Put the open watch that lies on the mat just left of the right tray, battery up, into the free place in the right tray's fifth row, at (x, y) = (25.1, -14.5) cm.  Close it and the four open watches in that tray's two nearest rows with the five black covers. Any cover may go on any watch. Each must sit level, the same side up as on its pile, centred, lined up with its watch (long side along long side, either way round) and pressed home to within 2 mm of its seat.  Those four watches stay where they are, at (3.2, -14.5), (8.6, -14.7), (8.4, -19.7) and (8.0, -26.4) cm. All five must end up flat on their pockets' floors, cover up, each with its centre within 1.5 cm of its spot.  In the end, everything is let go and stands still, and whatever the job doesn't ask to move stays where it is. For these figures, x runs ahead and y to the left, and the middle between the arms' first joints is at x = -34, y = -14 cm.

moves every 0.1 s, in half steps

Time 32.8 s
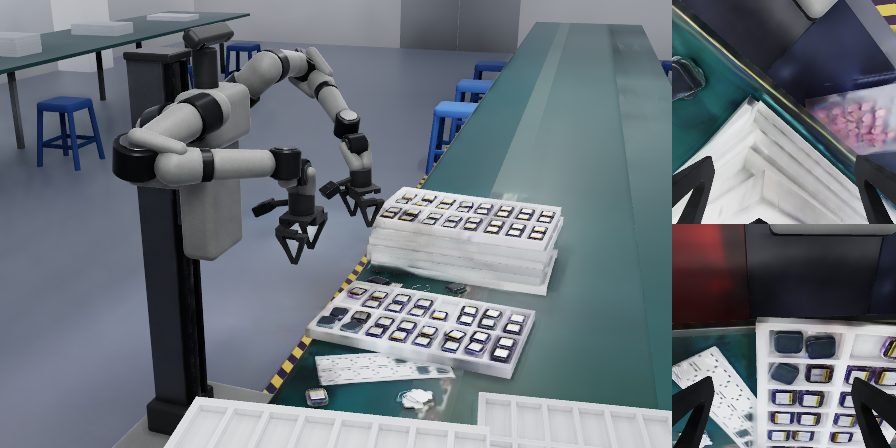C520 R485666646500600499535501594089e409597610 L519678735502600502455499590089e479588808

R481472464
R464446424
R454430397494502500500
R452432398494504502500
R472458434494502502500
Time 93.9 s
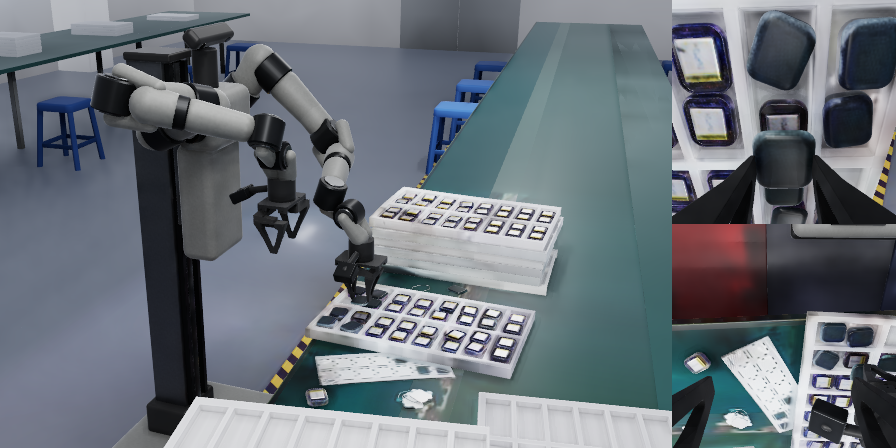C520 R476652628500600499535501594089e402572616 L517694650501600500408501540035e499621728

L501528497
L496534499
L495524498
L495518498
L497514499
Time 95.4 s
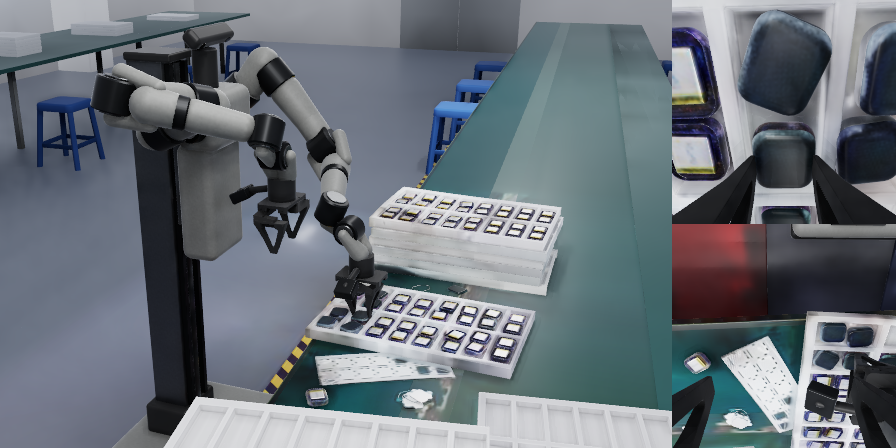C520 R476652628500600499535501594089e402572616 L517703650501600499408501539035e497626726

L496506501
L499506503
L497506503
L497506503
L498502501502500499507
L498500501502500499507
L504486505504502499505
L507470508508506497500
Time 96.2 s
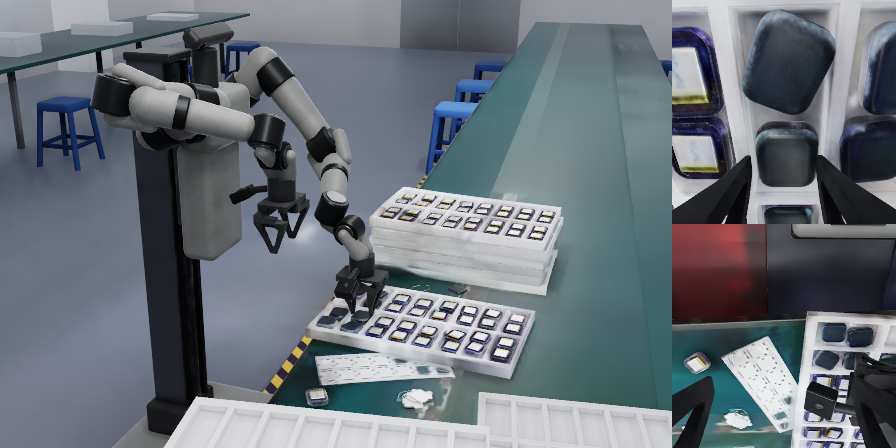C520 R476652628500600499535501594089e402572616 L518702650502600501408502540041e497625726

L529468526511510494516
L544472539512512493516
L538486541511508496509
L542496546509506497500
L545498548509510497500
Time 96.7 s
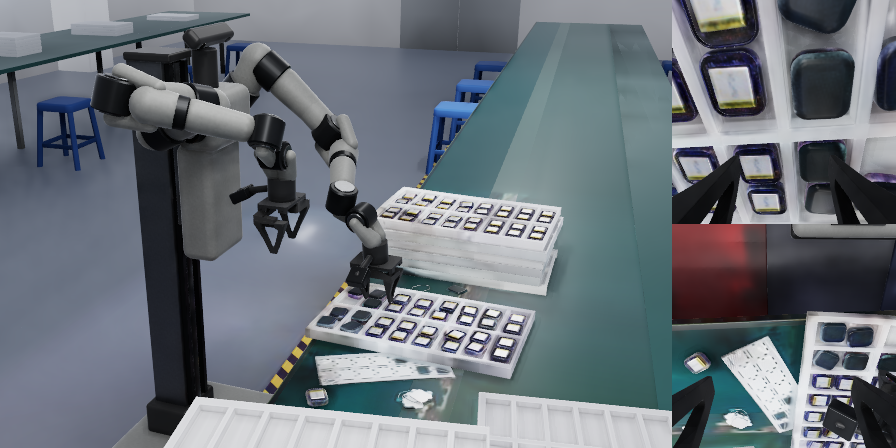C520 R476652628500600499535501594089e402572616 L528697657508599507412504548056e500618729

L555498557512508498500
L537498542508504499500
L537500538508504497500
L548500544509506497500
L561500557513506495500
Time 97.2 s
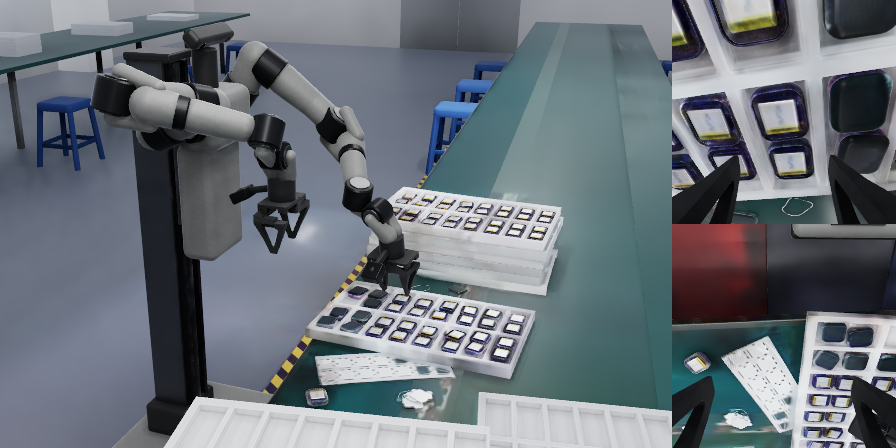C520 R476652628500600499535501594089e402572616 L538696664511599511416504554056e503614734

L542500544509502497500
L538502541508504497500
L546502545509508497500
L560500555511508496500
L542502546509502497500
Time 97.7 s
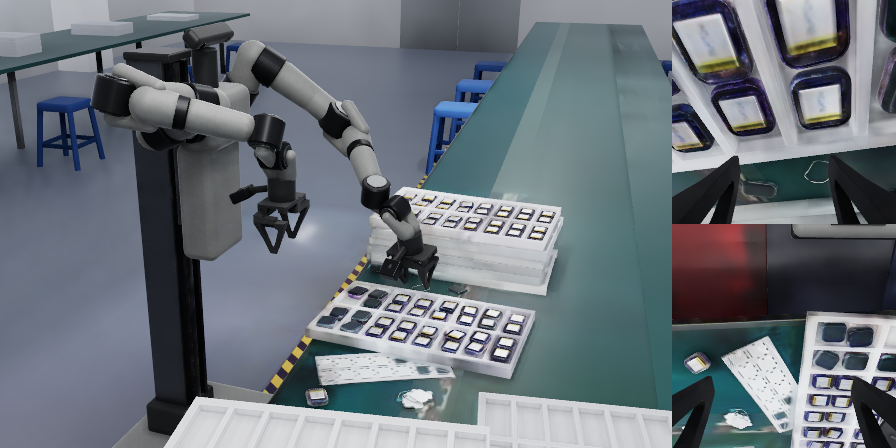C520 R476652628500600499535501594089e402572616 L550696674517597517420504559056e504611738

L539502543509502497500
L547500542509506497500
L560498553511508496500
L542498540508502497500
L540498539505502496500
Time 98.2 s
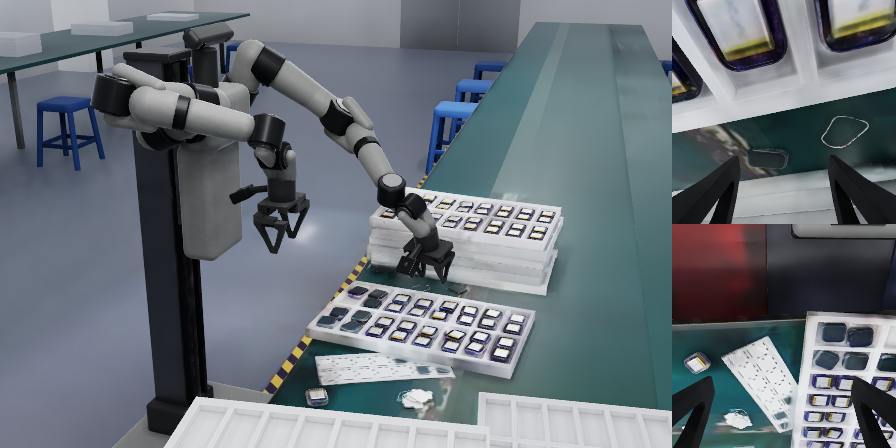C520 R476652628500600499535501594089e402572616 L562696684521595523423502563056e505610740

L547500541507506495500
L561500550509506495500
L545500543507502495500
L532502531507504495500
L530504525507508495500
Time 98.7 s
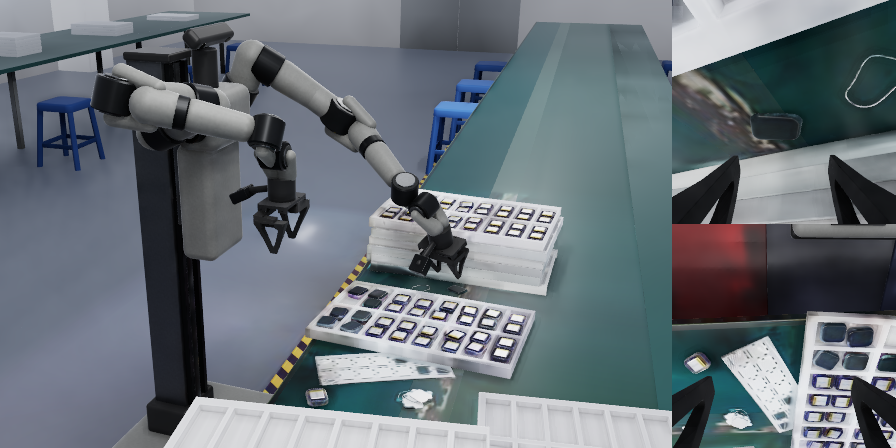C520 R476652628500600499535501594089e402572616 L573697693526593527427501568056e505610740

L530504523505506496500
L524504519506504498500
L517504513
L505510502
L500516500
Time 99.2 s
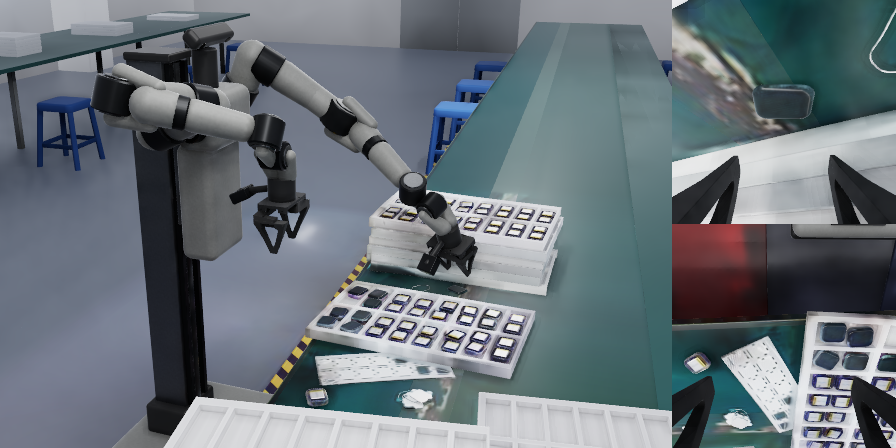C520 R476652628500600499535501594089e402572616 L578697697529591530428500570056e505610739

L498518501
L498514501
L500512500
L499512498
L497512499
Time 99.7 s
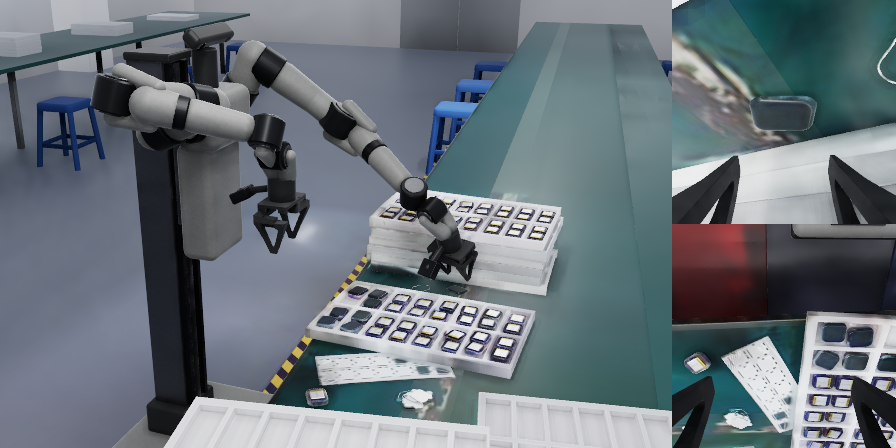C520 R476652628500600499535501594089e402572616 L578700697529591530428500570056e504612737

L497510499
L499504498
hold
hold
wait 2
L498512501
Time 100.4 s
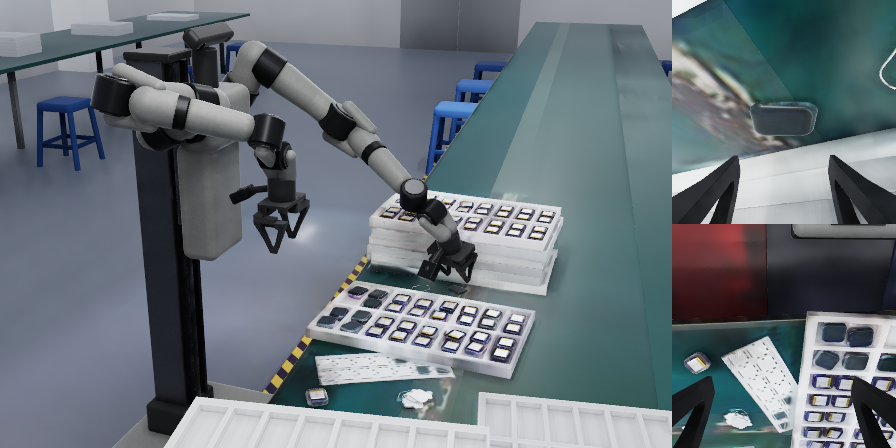C520 R476652628500600499535501594089e402572616 L578701697529591529428500570056e504612736

L497520499499502498500
L495524498
L495520498
L497512497
L499508496
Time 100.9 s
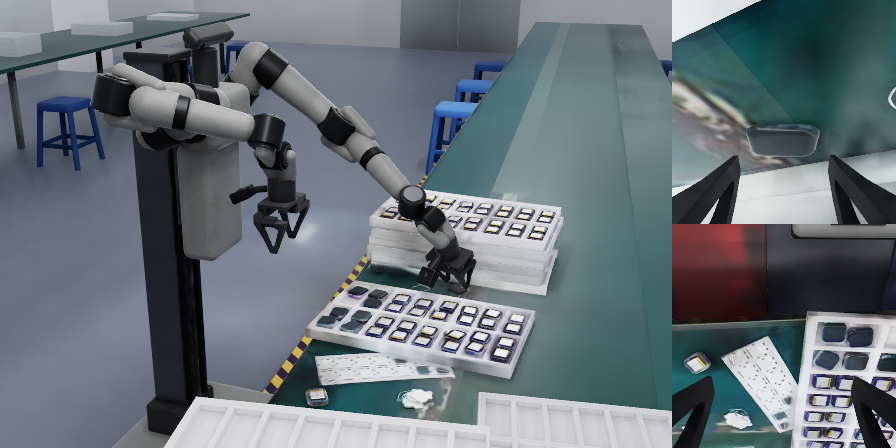C520 R476652628500600499535501594089e402572616 L578705697530591529429501570056e503615735

L499510498
L500512500
L498514501
L497508499
L499506496
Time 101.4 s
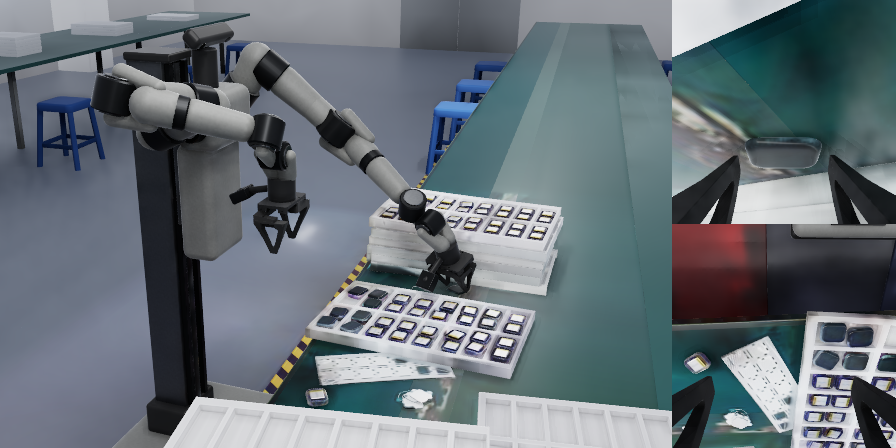C520 R476652628500600499535501594089e402572616 L578708697530591529429501570056e503616733

L501504497
L499504498
hold
hold
hold
hold
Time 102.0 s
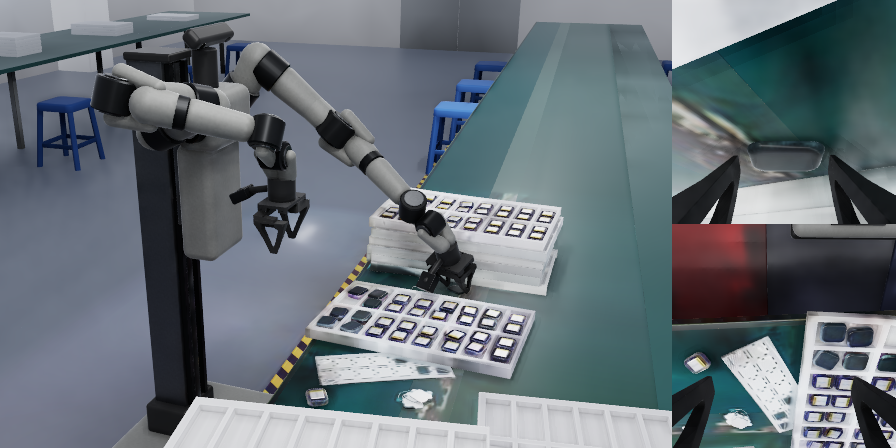C520 R476652628500600499535501594089e402572616 L578708696530591529429501570056e502616732

L500500500500500500484
L501500502501500502484
L500500500501500502491
hold
hold
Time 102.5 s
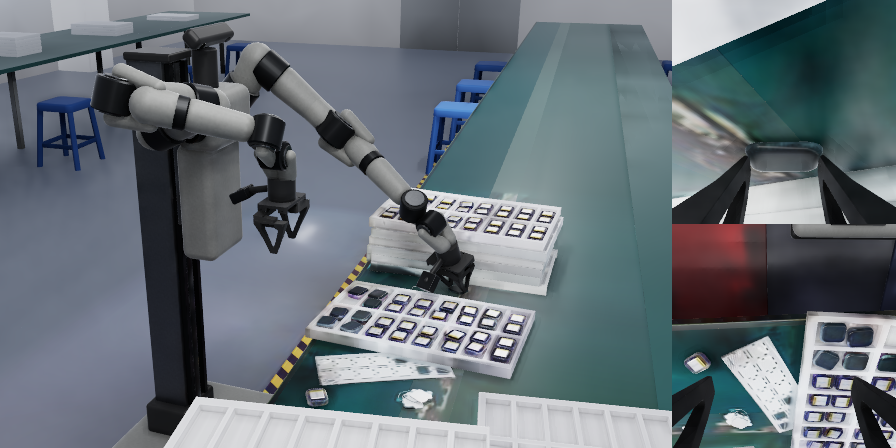C520 R476652628500600499535501594089e402572616 L578708696529591529429500570043e502616732

hold
hold
L499468498500510500500
L499436496500520500500
L504418494501528497500
L513418495502532495500
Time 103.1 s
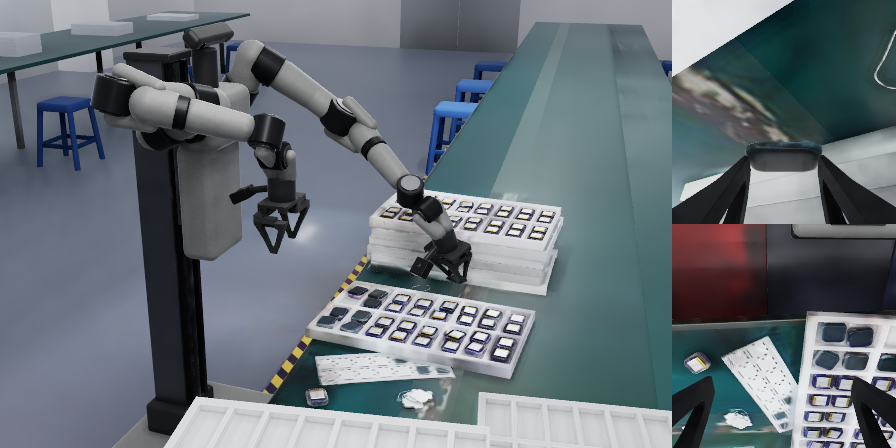C520 R476652628500600499535501594089e402572616 L577697692534591523442501581043e505609740

L500448481502536499500
L491468469502536499500
L489482464500538500500
L490488461500540500500
L495490462501538497500
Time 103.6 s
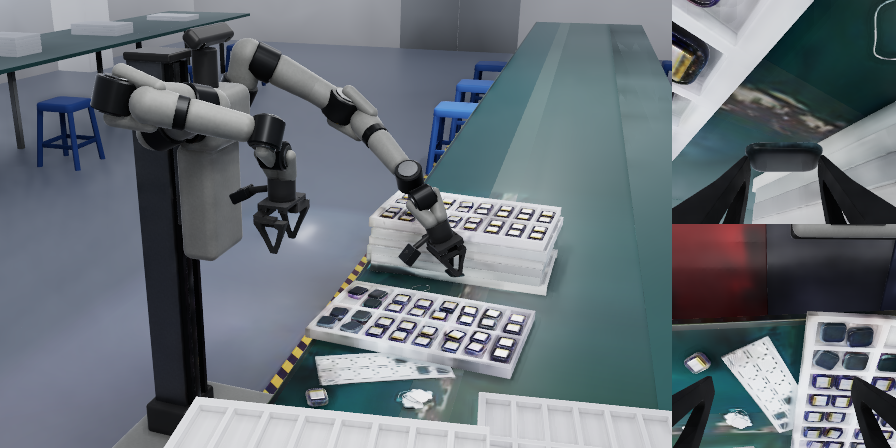C520 R476652628500600499535501594089e402572616 L574691684538592511471500596043e506604742

L492494460501538497500
L488498455500538500500
L489498457500538500500
L491496457499538498500
L490496455499538498500
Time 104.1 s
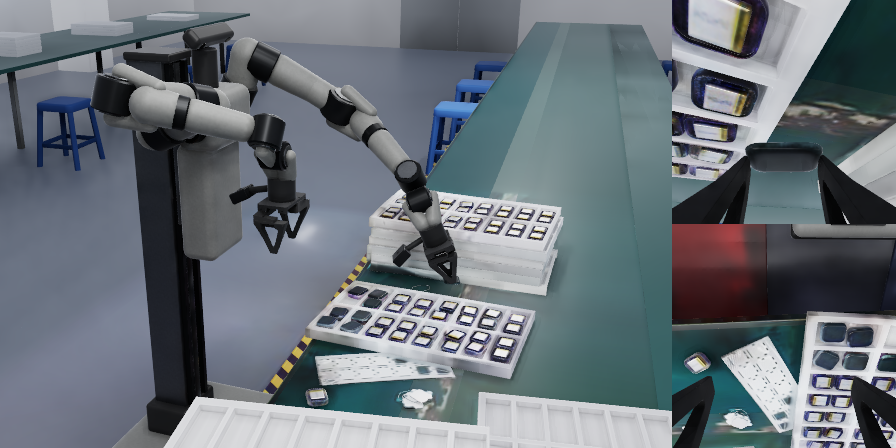C520 R476652628500600499535501594089e402572616 L570692673541591499506499600043e505603738

L489496453498538501500
L489496453498536501500
L492498471500522500500
L491502476498522501500
L494506477498526501500
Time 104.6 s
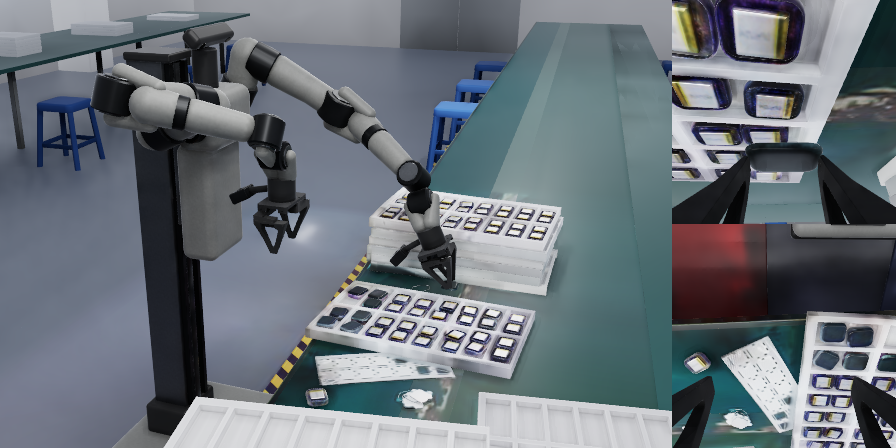C520 R476652628500600499535501594089e402572616 L569691665539591488532499595043e503603732

L498506482500522500500
L493512486500510500500
L493514492e499514496
L497514499
L501514502
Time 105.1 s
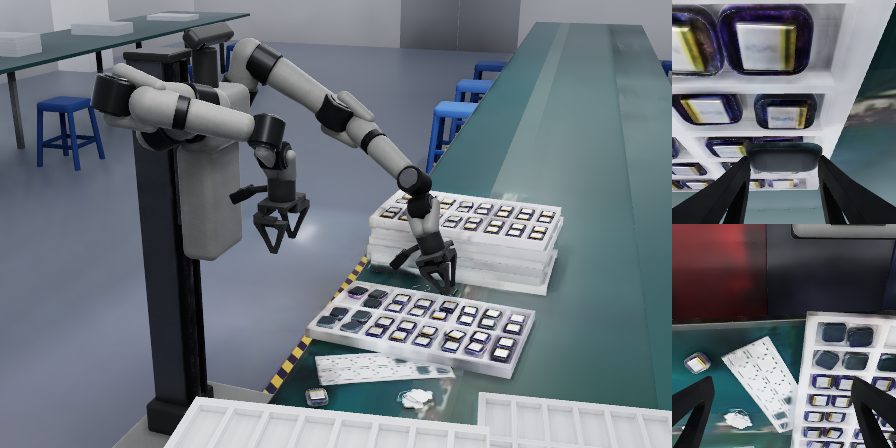C520 R476652628500600499535501594089e402572616 L568694663538591485539499592043e502605728

L502512499
L501510497
L499510496
L499506498
hold
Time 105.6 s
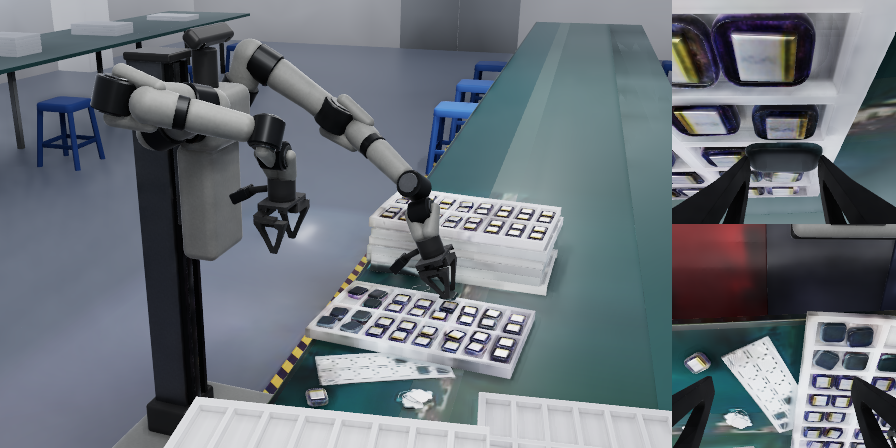C520 R476652628500600499535501594089e402572616 L568696663538591486539498592043e502606727

hold
hold
hold
L501510502498502501500
L501518502498504501500
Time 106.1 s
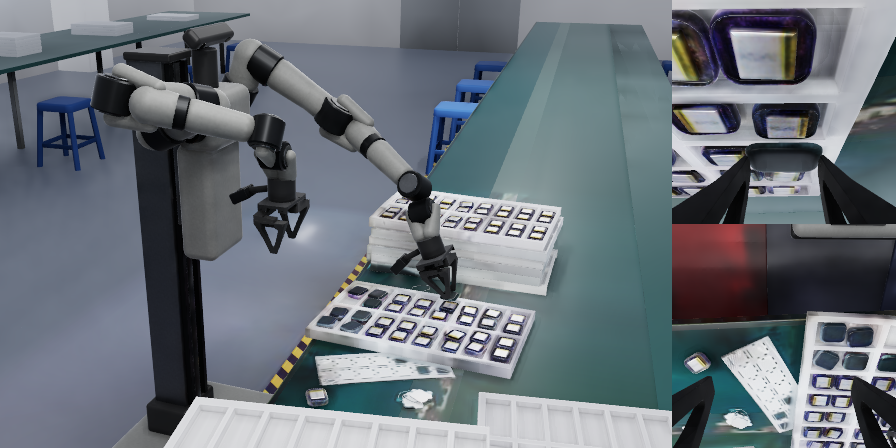C520 R476652628500600499535501594089e402572616 L568697663538591484540499592043e502607727

L497518503
L496516499
L497514497
L497514497
L496514499
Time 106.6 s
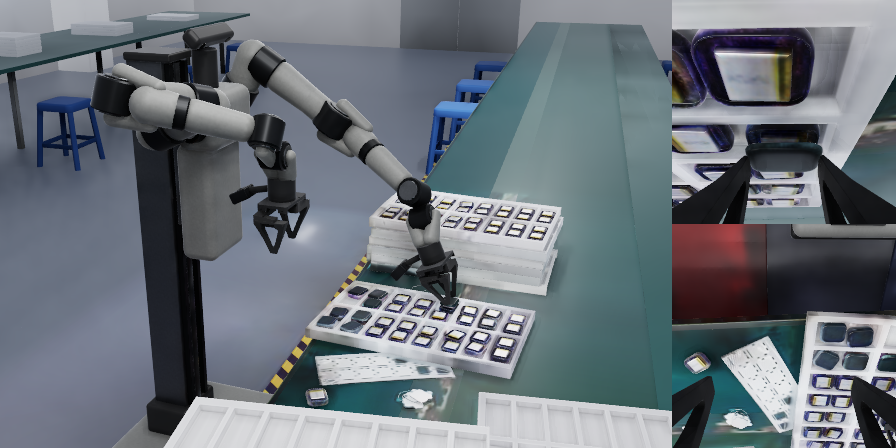C520 R476652628500600499535501594089e402572616 L568701663538591484540500592043e501609725

L497510499
L498508501
L496510501
L494514502
L494512502
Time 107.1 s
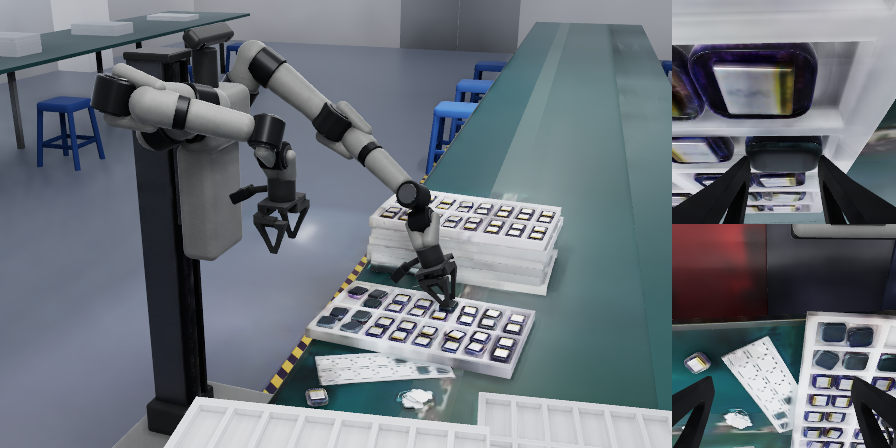C520 R476652628500600499535501594089e402572616 L568702663538591484540500592043e500610724

L496508501
L498504501
L498504501
L499504503
L498504501
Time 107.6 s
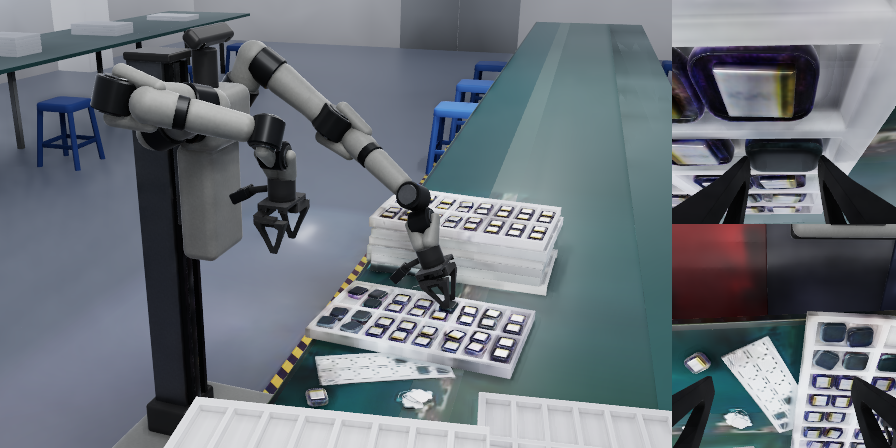C520 R476652628500600499535501594089e402572616 L568703663538591484540500592043e500610724

L498504501
L499504503
L499502503
L499504503
L498502501
hold
L500498500502500499507
L503496501503500501507
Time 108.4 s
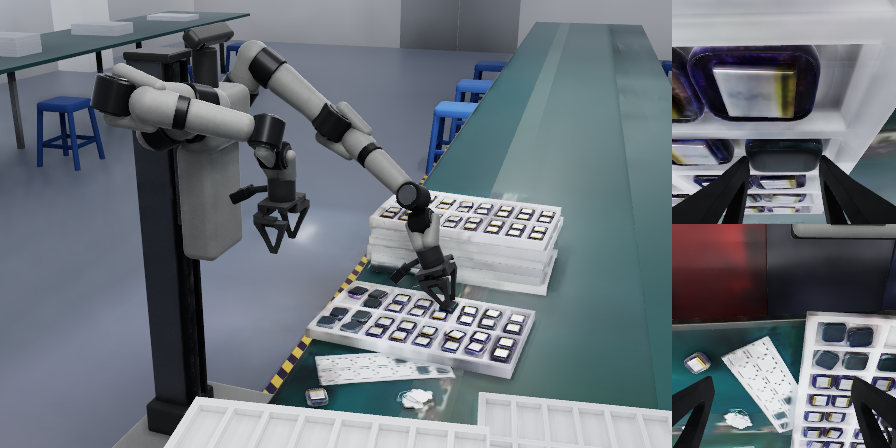C520 R476652628500600499535501594089e402572616 L568703663538591484540500592046e501609725

L503472501500500500505
L499448498
L485428524503500501540
L469422554508498504540
L457432580511498507526e525434616
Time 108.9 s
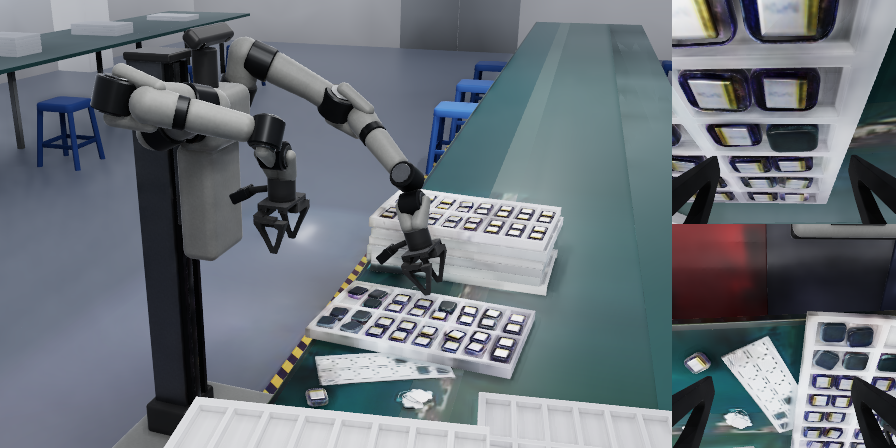C520 R476652628500600499535501594089e402572616 L557692666530594484542502591085e504599736

L459436581509496507507e514440603
L451440577508496510500
L449436572510498509500
L448432568509498507500
L446436568509498507500
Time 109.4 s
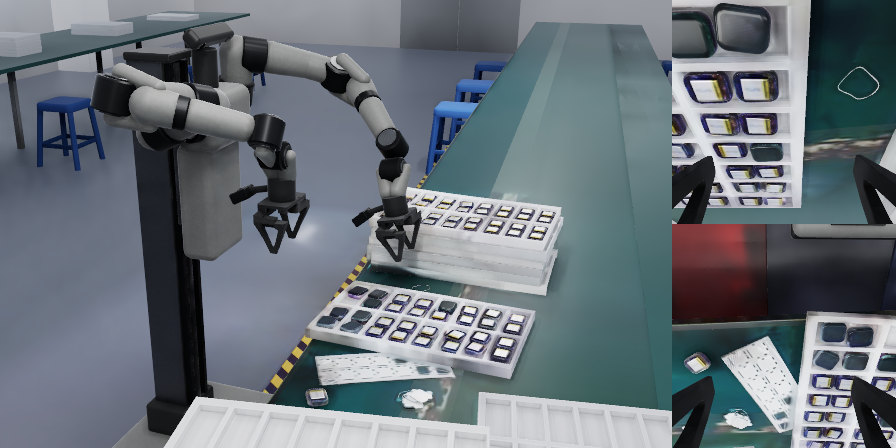C520 R476652628500600499535501594089e402572616 L541678682520597489541502591088e503584757

L442438570508498510500
L444438567508498510500
L442436568510500509500
L440438569510500509500
L437438567508500510500e459454562
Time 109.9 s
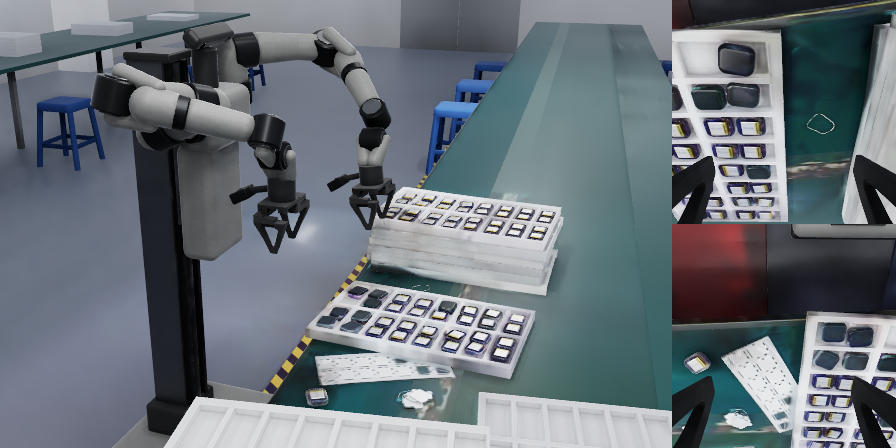C520 R476652628500600499535501594089e402572616 L524664697509599495541501591088e495570770

L438440569508500510500e454458561
L437440567509498512500
L440436562508498510500
L464460541506500504500
L492486520
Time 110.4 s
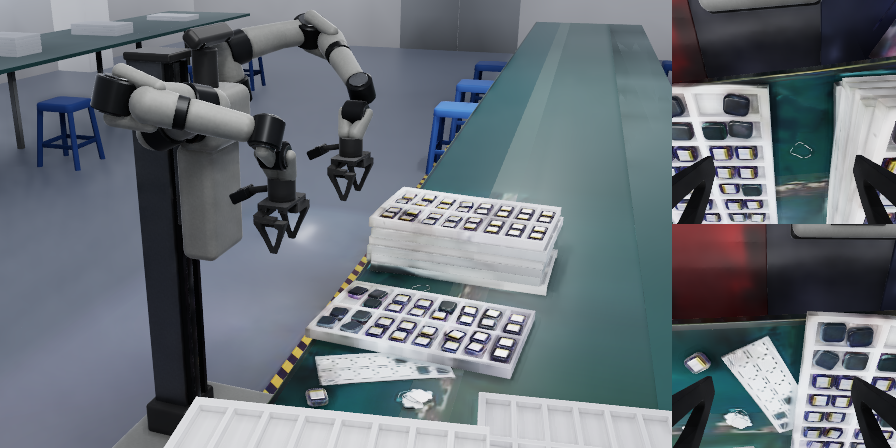C520 R476652628500600499535501594089e402572616 L511652709501600498540501592088e485562782

L500498506
L498500507
L498500507
L498500507
L499500504
hold
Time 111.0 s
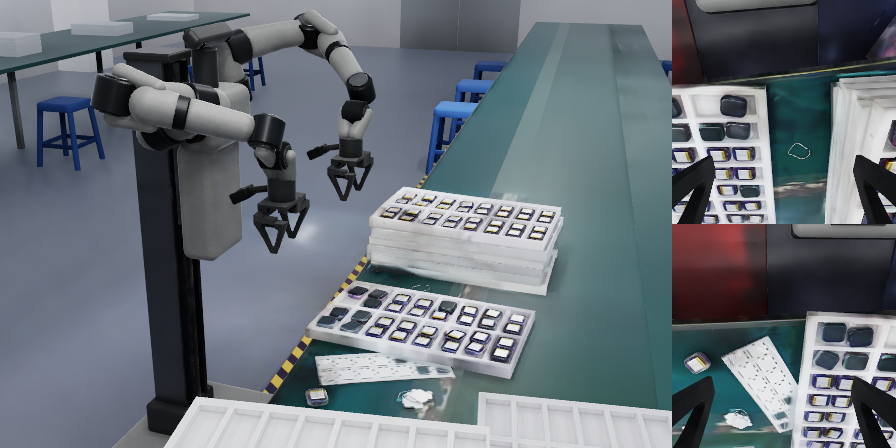C520 R476652628500600499535501594089e402572616 L511652710501600499540500592088e485562782

hold
hold
hold
hold
hold
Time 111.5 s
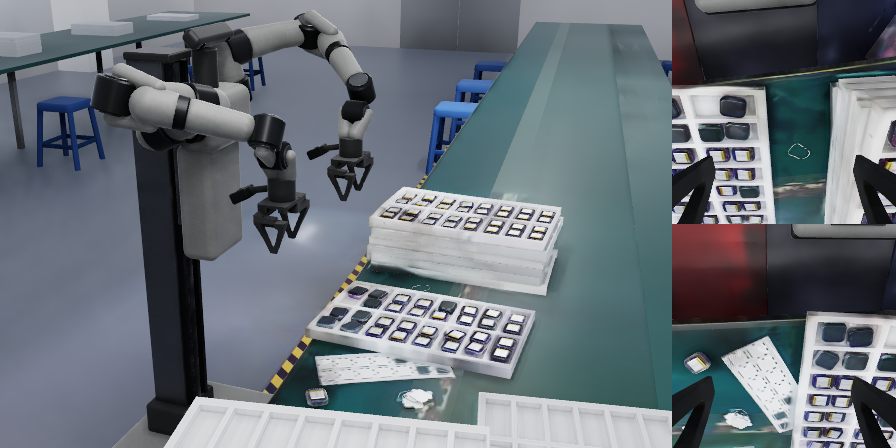C520 R476652628500600499535501594089e402572616 L511652710501600500540500592088e485562782

hold
hold
hold
hold
hold
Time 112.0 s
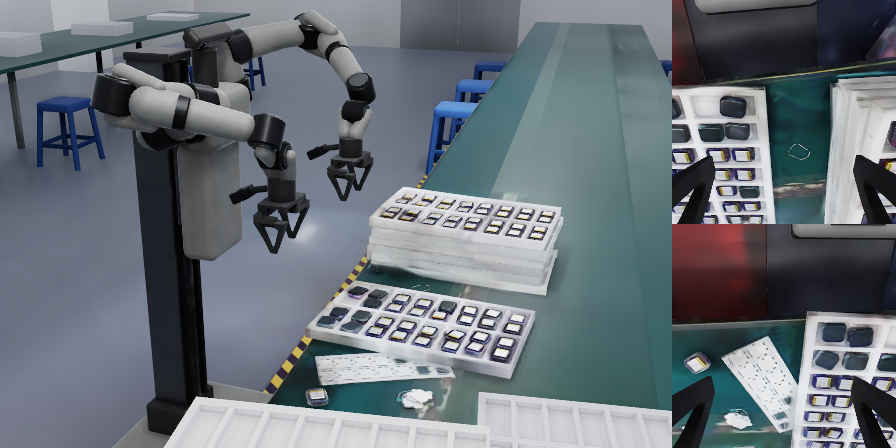C520 R476652628500600499535501594089e402572616 L511652710501600500540500592088e485562782

hold
hold
hold
hold
hold
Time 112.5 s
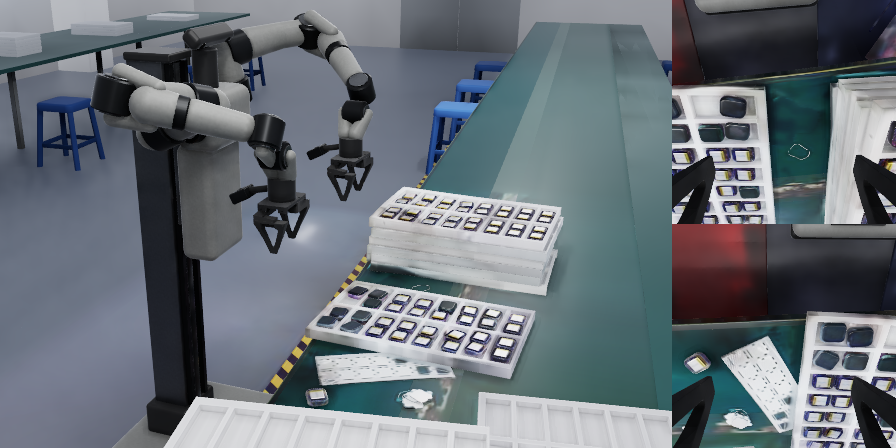C520 R476652628500600499535501594089e402572616 L511652710501600500540500592088e485562782

done
